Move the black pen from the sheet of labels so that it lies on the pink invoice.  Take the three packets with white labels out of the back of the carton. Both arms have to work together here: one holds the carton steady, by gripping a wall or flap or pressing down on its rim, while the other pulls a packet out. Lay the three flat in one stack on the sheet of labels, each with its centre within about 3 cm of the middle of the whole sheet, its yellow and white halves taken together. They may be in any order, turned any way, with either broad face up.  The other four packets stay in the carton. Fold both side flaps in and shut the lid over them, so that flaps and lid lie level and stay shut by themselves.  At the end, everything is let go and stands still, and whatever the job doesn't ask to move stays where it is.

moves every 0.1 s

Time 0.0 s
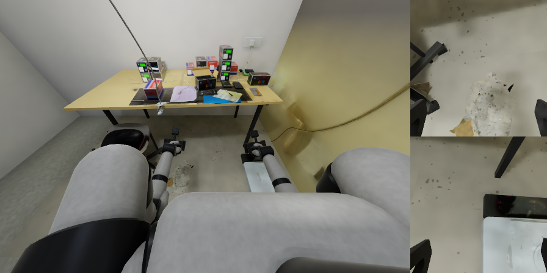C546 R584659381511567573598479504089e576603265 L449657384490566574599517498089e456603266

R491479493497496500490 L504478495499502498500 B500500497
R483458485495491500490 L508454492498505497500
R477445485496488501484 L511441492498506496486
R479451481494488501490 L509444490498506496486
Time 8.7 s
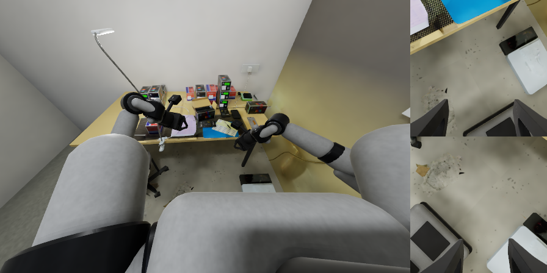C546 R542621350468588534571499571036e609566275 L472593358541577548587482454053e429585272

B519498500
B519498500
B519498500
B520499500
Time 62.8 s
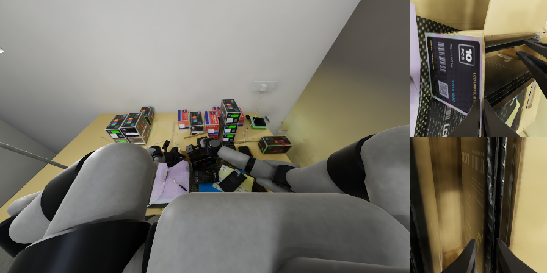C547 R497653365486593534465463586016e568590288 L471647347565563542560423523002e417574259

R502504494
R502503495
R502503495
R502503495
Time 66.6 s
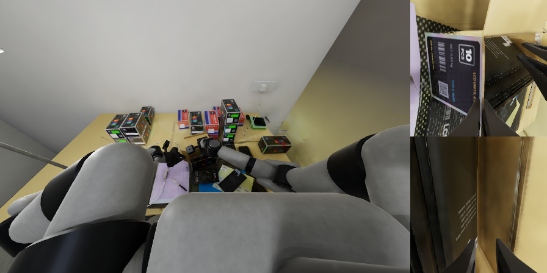C547 R498653364487594533465465587016e568589288 L471647347565563542560423523002e417574259

R499496503
R500497502
R501498501
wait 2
R502499494
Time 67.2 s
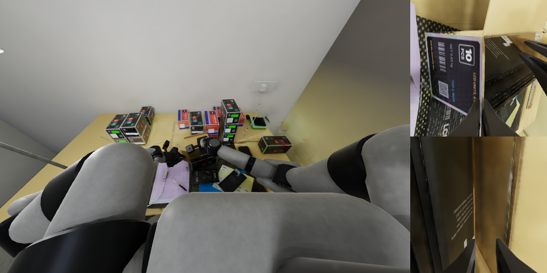C547 R497652365487593533465464587016e568589289 L471647347565563542560423523002e417574259

R504498490
R505501489
R506505488498500499500
R505505488
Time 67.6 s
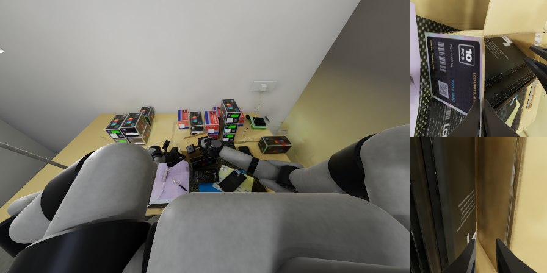C547 R499650363486593535465463586016e571589287 L471647347565563542560423523002e417574259

R504505487
R503505489
R502508490
R502509491
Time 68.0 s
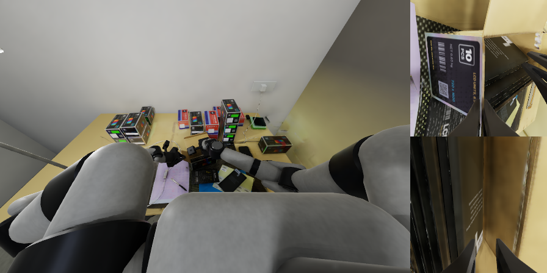C547 R500651361487593534465463586016e572590287 L471647347565563542560423523002e417574259

R501509492
R501506494
R500504495
R500504496
R501503496
R501503495
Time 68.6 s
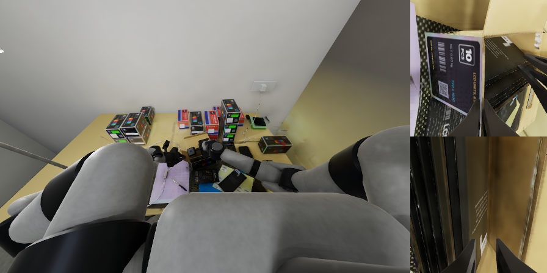C547 R500652360486593534465464586016e572590286 L471647347565563542560423523002e417574259

R500503496
R501503497
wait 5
R500502499
R500504499
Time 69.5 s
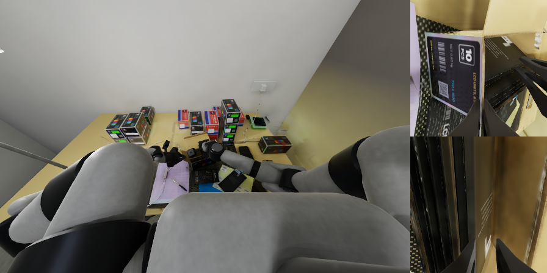C547 R500653359487593533465464587016e572590286 L471647347565563542560423523002e417574259

R500505499
R500503500
R499501500
R499501501
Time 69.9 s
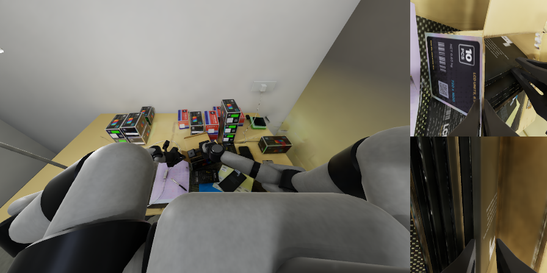C547 R500655359487594533465465587016e572591285 L471647347565563542560423523002e417574259

R499502501
R500500500
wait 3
R498501501
R498502502
R499503502
R499503501
R500503501
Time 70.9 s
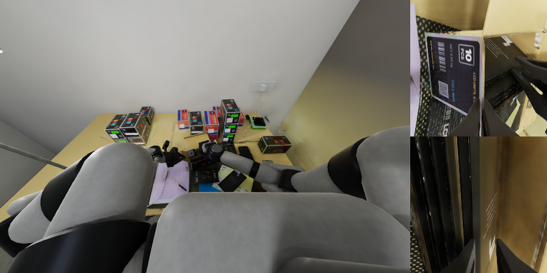C547 R500655359487594533465465587017e572591285 L471647347565563542560423523002e417574259

R500503501
R500503501
R500503501
R500503501
R500503501
R500503501
R500503501
R499501503
R499500505
R498498506
R498497508
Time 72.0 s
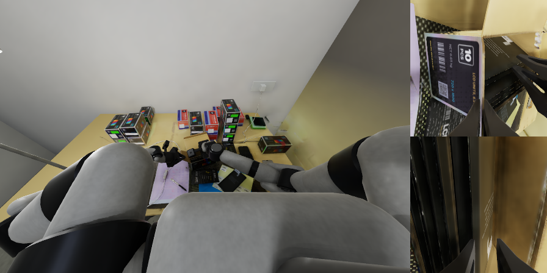C547 R499655360487594533465465587017e571591286 L471647347565563542560423523002e417574259

R498498507
R498498508
R499499507
R499500506
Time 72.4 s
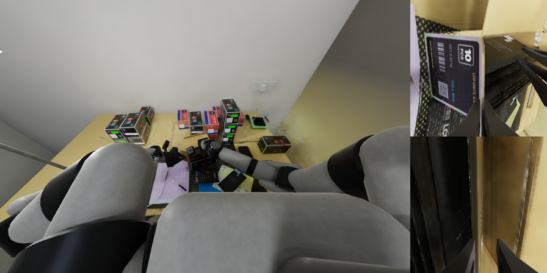C547 R498653363487593534465464587017e570590287 L471647347565563542560423523002e417574259

R500501503
R501502501
R501502500
R501502500
R500502500
R501502500
R501503500
R501503500
R500502502
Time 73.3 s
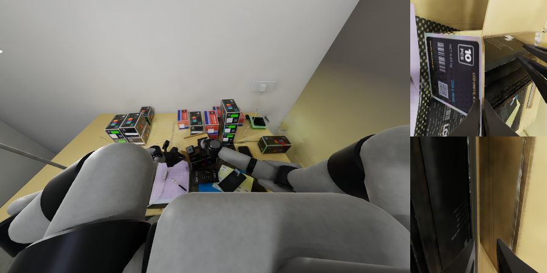C547 R498653364487593534465464586017e569590288 L471647347565563542560423523002e417574259

R500501503
R499501504
R499501505
R499501505
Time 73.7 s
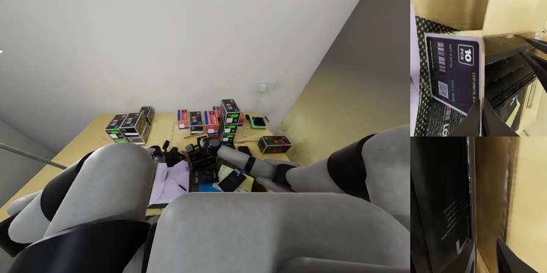C547 R497652366487593534465463586017e567589289 L471647347565563542560423523002e417574259

R498501504
R498501504
R499501505
R499501502
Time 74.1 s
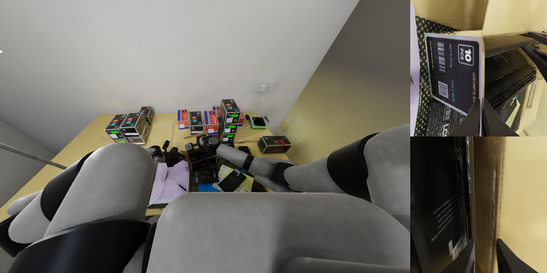C547 R496651368487593534465463586017e566589290 L471647347565563542560423523002e417574259

hold
hold
hold
hold
hold
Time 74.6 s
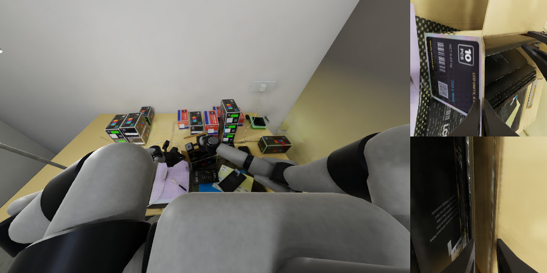C547 R496651368487593534465463586017e566588290 L471647347565563542560423523002e417574259

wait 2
R500501501
R499501502
R499501503
R499500502
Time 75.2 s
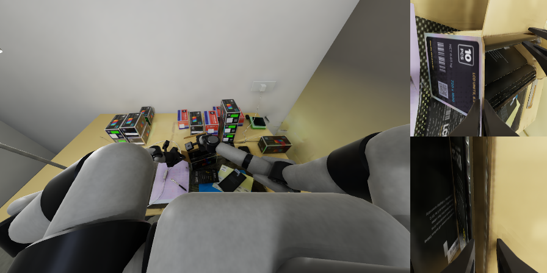C547 R496651369487593534465464586017e565588291 L471647347565563542560423523002e417574259

R499500501
R499500501
hold
hold
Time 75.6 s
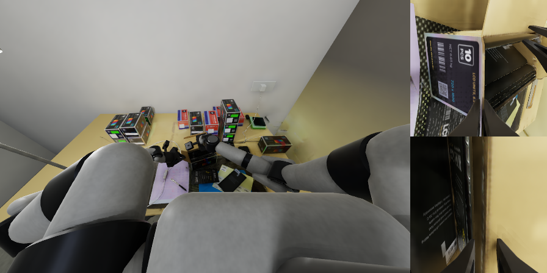C547 R496651370487593534465464586017e564588291 L471647347565563542560423523002e417574259

hold
hold
R500499500
hold
R500498501
R499497501
R500498501
R500498501
R500498501
R500498501
hold
R500498501
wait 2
R500498501
R500497502
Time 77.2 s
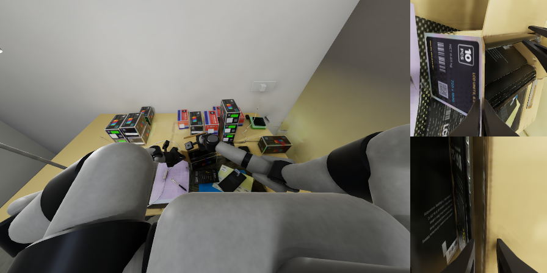C547 R496651370487594533465465587017e564588291 L471647347565563542560423523002e417574259

R500497502
R500496502
R499496502
R499496502
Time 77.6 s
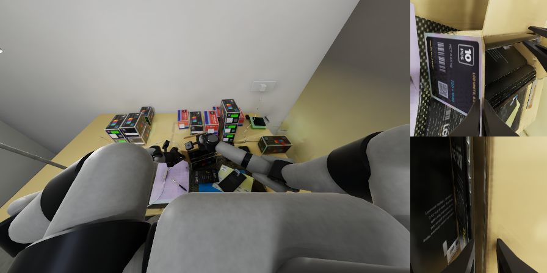C547 R496651369487594532465465587017e564588291 L471647347565563542560423523002e417574259

R499496502
R499496502
R499496503
R499497502
R499497501
R499498501
hold
R500498501
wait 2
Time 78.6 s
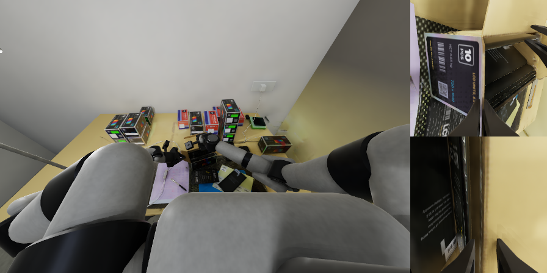C547 R496651370487594533465465587017e564587291 L471647347565563542560423523002e417574259

hold
hold
R501499496
R502498493
R502500493
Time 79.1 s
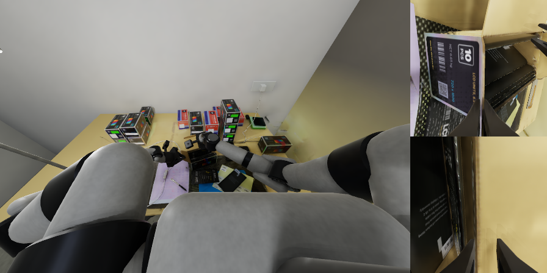C547 R495648370486593534466463586017e565587291 L471647347565563542560423523002e417574259

R504506491
R504507490
R503507490
R502510491
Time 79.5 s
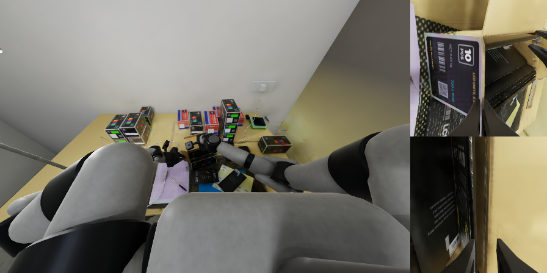C547 R496649368486593534466463586017e566588290 L471647347565563542560423523002e417574259

R501511494
R501510495
R501507496
R500505496
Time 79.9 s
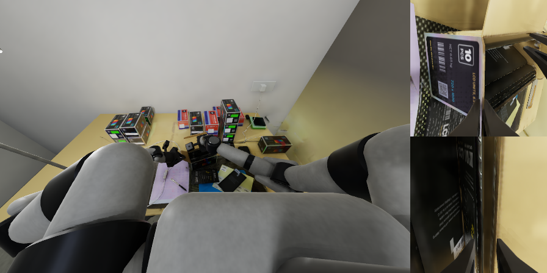C547 R497651367487593533466464587017e566588290 L471647347565563542560423523002e417574259

R500504497
R500504497
R500504497
R500504497
R500502498
hold
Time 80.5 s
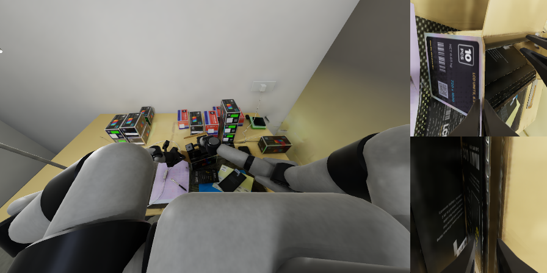C547 R497652367487594533465465587017e566589289 L471647347565563542560423523002e417574259

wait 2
R500500498
R501501497
R501503498
R501503500
R500503500
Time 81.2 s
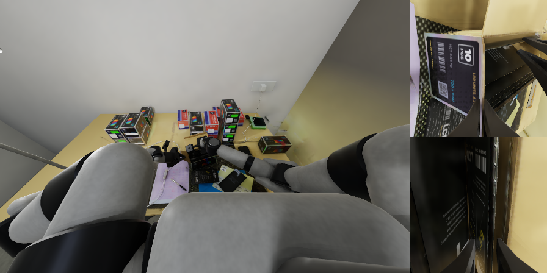C547 R497653366487594533465465587017e567589289 L471647347565563542560423523002e417574259

R501504500
R501505499
R502505499
R501506499493501497500
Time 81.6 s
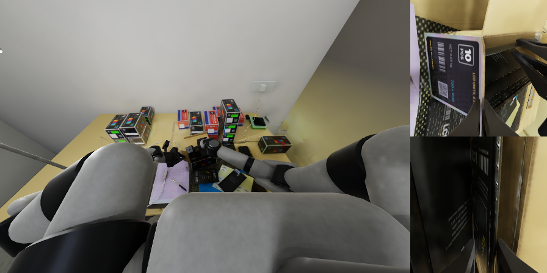C547 R497656365488594531465467588017e566589289 L471647347565563542560423523002e417574259

R502507499487501494500
R499500503490500496500
R497492507497500500483
R499495503499501500483
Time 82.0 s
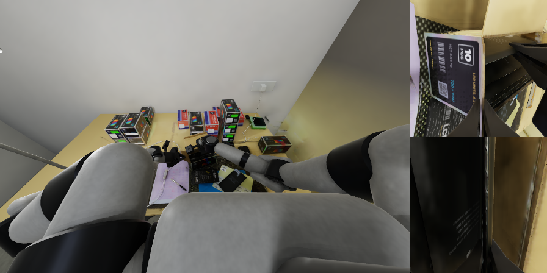C547 R497657365492597522463477590005e562587292 L471647347565563542560423523002e417574259

R501498501
hold
R502499501
hold
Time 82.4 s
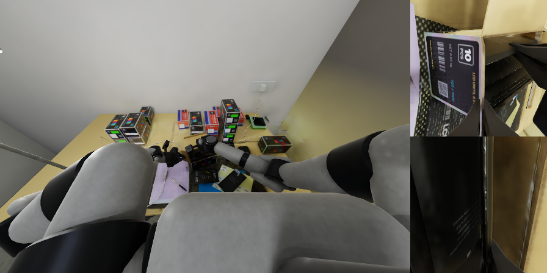C547 R497657365493598521463478590005e562587292 L471647347565563542560423523002e417574259

hold
hold
hold
R502489498
R502479496
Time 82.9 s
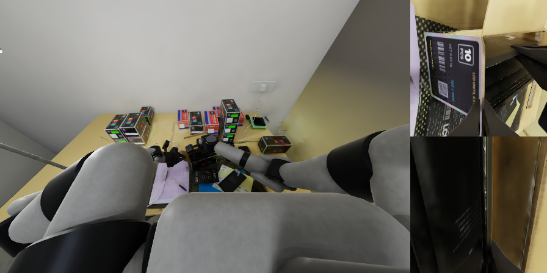C547 R498655364493598519465479591005e563587292 L471647347565563542560423523002e417574259

R501463498503498501496
R501454498505497502496
R501447498506497503496
R501444497506496504496
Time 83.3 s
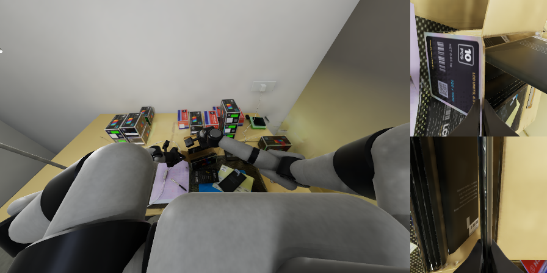C547 R498637363489596524463473589005e572583293 L471647347565563542560423523002e417574259

R504448495506496504496
R508453493507496503496e529479502
R519471487510495505496e540486489
R527482484513493507496
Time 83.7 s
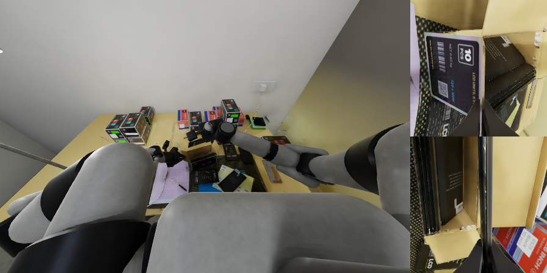C547 R502619359479591535460459582005e584577291 L471647347565563542560423523002e417574259

R522497486508496504496
R523505485507497504496
R523500483511494507496
R526502482509494506496
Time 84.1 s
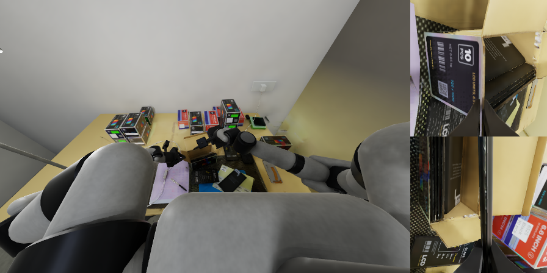C547 R512620353470584545458446573005e599576279 L471647347565563542560423523002e417574259

R530508481508495505496
R528503479511494507496
R525503480509495506496e531472474
R525511479508495506496e526469478
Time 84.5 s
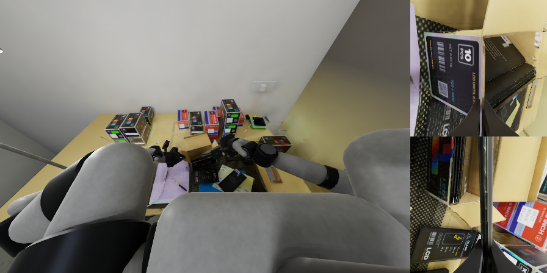C547 R522622347461576552459435565005e611570268 L471647347565563542560423523002e417574259

R524509479510494506496
R522510479508495505496
R520516479506496505496
R519516480506496505496
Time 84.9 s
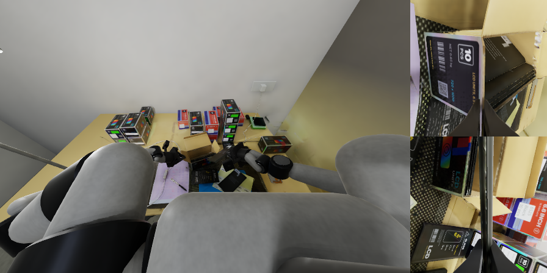C547 R531627339450564558461424552005e618561260 L471647347565563542560423523002e417574259

R519520479505497503496e505483494
R519523480505497503496e503487497
R515520482506496504496
R517520484507497503496
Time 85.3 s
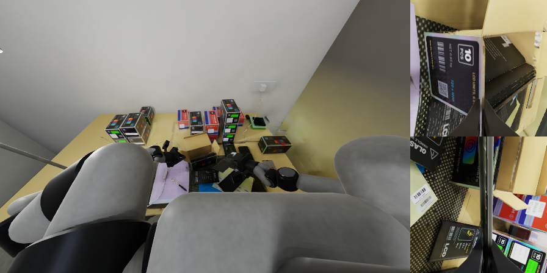C547 R539636333446558561463418545005e619558258 L471647347565563542560423523002e417574259

R508515485503497502496
R508516485503497503496
R510516485506496505496
R516527479505497504496
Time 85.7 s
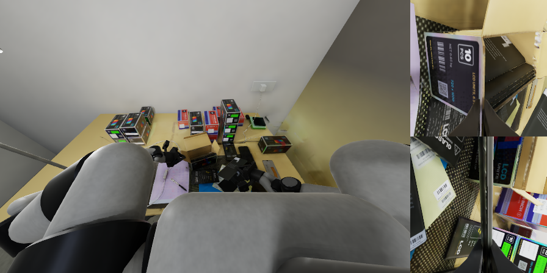C547 R546645327442553562464415539005e619560256 L471647347565563542560423523002e417574259

R506516484502498503496
R503514488503497503496
R503515491505497504496
R508523487503498503496e496521487
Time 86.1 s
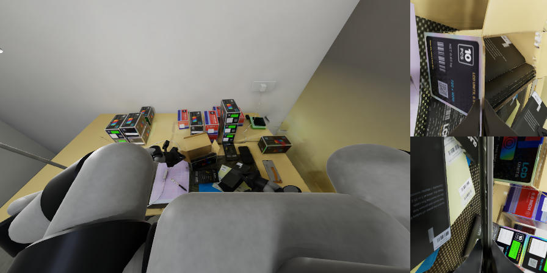C547 R551653323440549563465413535005e618565254 L471647347565563542560423523002e417574259

R500513488502498503496e497516487
R495511491501498503496
R494511495
R495510499
